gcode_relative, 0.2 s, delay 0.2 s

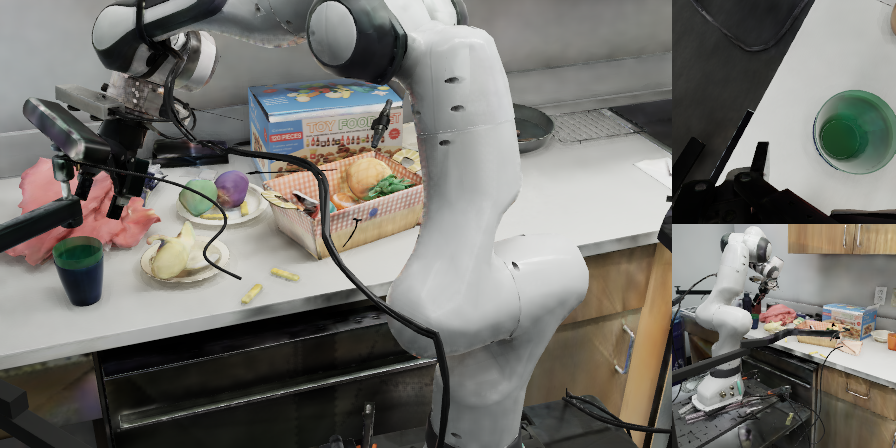R 500 438 368, -26 43 -86, 86 51 0, 88. Camera -766 389 1016, 84 -23 -49, -26 -97 0

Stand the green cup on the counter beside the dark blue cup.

G91 G1 X1.4 Y5.0 Z-4.2
